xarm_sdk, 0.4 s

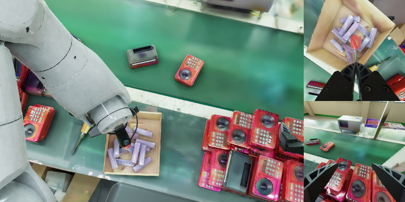R 360 -316 207, 78 20 -59, 27 -96 2, 89. L 262 185 106, 7 7 -100, -71 71 0, 4. Camera 82 26 885, 35 9 -93, 24 -97 0
right.set_servo_cartesian([360.0, -316.4, 206.6, 178.3, -53.6, 16.8])
right.set_gripper_position(844)
left.set_servo_cartesian([262.4, 185.0, 105.5, 179.9, 5.5, -135.1])
left.set_gripper_position(39)

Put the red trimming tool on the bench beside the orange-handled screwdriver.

left.set_servo_cartesian([263.6, 185.4, 108.2, 180.1, 5.7, -134.9])
left.set_gripper_position(0)
